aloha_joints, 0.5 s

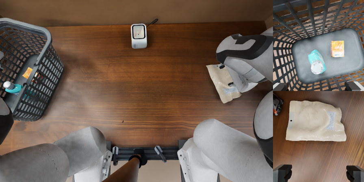R joints -43 -12 22 -161 18 143 83, 330 -372 184, -4 14 -99, -96 -27 0, 78. L joints 27 -9 22 -140 4 132 33, 300 604 282, 0 0 -100, 86 -51 0, 71. Camera 23 29 896, 32 1 -95, -2 -100 -1
[0.477, -0.156, 0.391, -2.451, 0.071, 2.309, 0.572, 0.92, -0.749, -0.216, 0.386, -2.803, 0.321, 2.488, 1.444, 1.00]

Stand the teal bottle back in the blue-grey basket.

[0.480, -0.231, 0.374, -2.379, 0.101, 2.158, 0.544, 1.00, -0.749, -0.216, 0.386, -2.803, 0.321, 2.488, 1.444, 1.00]
